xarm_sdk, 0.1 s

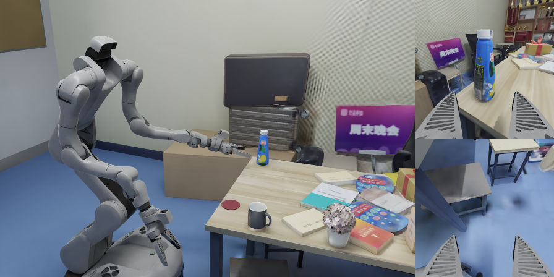R 437 -249 -106, 50 -3 -87, -1 -100 2, 119. L 568 566 89, 82 48 -31, 50 -87 0, 119. Base. Camera 1029 -1460 930, -31 89 -34, 94 33 0
right.set_servo_cartesian([436.6, -249.4, -106.1, 178.5, -29.7, 0.1])
right.set_gripper_position(846)
left.set_servo_cartesian([567.6, 566.5, 89.3, 179.8, -71.7, 30.2])
left.set_gripper_position(843)
base.move(0.0, 0.0, 0.0)

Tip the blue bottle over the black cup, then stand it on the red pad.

right.set_gripper_position(844)
left.set_servo_cartesian([587.8, 578.7, 80.5, 179.6, -71.3, 30.5])
base.move(-0.3, 0.0, 0.0)
